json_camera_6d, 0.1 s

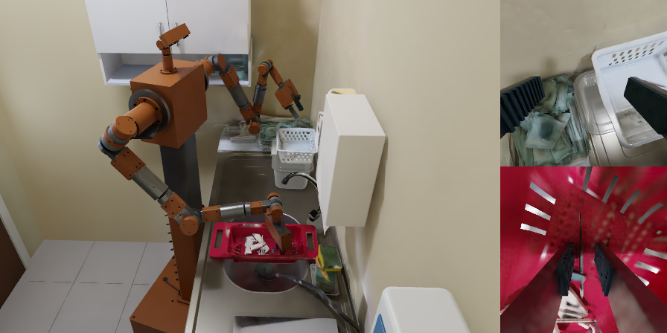R 127 346 1619, 13 78 61, 38 52 -76, 22. L 247 -280 1963, 55 78 30, -34 54 -77, 88. Camera 1306, 0 -83 -56
{"right": {"position": [0.127, 0.346, 1.619], "rotation": [0.914, -0.334, 0.231, 0.384, 0.523, -0.761], "gripper": 0.022}, "left": {"position": [0.247, -0.280, 1.963], "rotation": [0.763, -0.323, -0.560, -0.341, 0.535, -0.773], "gripper": 0.088}}

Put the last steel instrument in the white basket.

{"right": {"position": [0.128, 0.351, 1.622], "rotation": [0.913, -0.335, 0.233, 0.386, 0.523, -0.760], "gripper": 0.016}, "left": {"position": [0.247, -0.280, 1.963], "rotation": [0.764, -0.323, -0.559, -0.340, 0.535, -0.774], "gripper": 0.088}}
